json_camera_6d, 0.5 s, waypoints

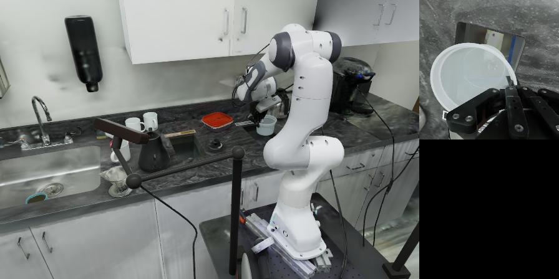R 259 -78 1465, 16 78 61, -84 44 -34, 3. Camera 763, 0 -86 -50
{"arm": {"position": [0.259, -0.078, 1.465], "rotation": [0.525, 0.452, -0.721, -0.835, 0.435, -0.336], "gripper": 0.003}}

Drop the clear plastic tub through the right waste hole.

{"arm": {"position": [0.267, -0.079, 1.492], "rotation": [0.543, 0.463, -0.701, -0.827, 0.443, -0.348], "gripper": 0.000}}
